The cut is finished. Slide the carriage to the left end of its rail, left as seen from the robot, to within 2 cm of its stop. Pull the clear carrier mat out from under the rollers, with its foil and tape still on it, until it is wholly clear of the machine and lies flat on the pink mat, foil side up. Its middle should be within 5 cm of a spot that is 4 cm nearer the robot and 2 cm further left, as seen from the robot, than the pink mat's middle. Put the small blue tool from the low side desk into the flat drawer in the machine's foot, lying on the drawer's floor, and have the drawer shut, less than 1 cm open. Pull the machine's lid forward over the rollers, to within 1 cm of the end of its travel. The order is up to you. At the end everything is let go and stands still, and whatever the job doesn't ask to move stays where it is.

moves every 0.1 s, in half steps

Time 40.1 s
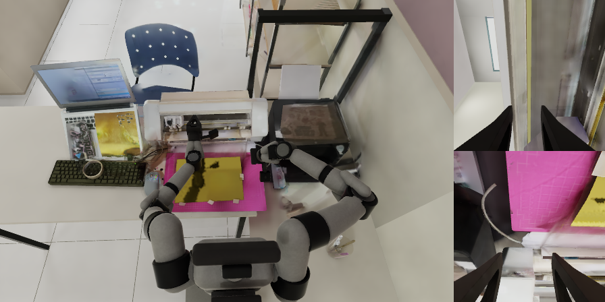C560 R539762390496591541400500490046e597685312 L464752439494501600500600499027e440729315

L493494520e522518501
L493486522e524520501
L501496516
L508508506498500498482
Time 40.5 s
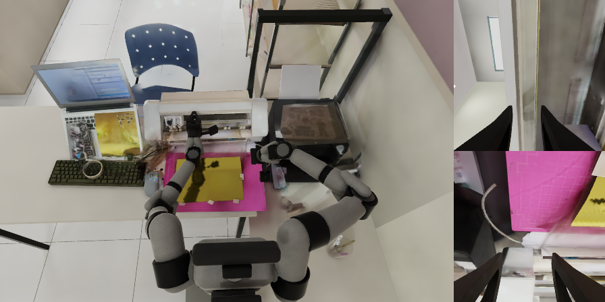C560 R539762390496591541400500490046e597685312 L464750442494499600500600501027e443731316

L496504502498498498482
L492498502500498500492
L492502502
L494502502
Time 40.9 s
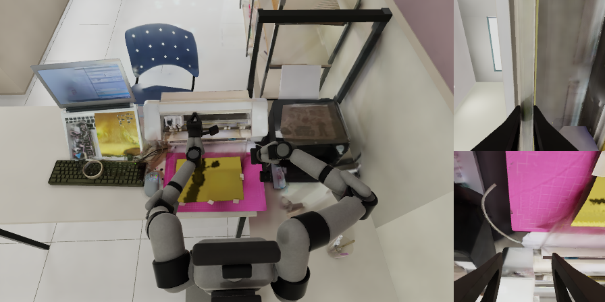C560 R539762390496591541400500490046e597685312 L464750442494499600500600501012e444731316

L494500502
L494500494500498500488
L495500488500498500488
L497502470500498500489e484530465
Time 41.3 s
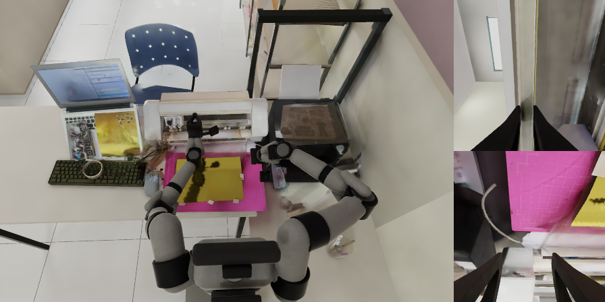C560 R539762390496591541400500490046e597685312 L465750441494500600500600500012e443732314

L496500456e474536455
L498502446
L496502446
L494500446
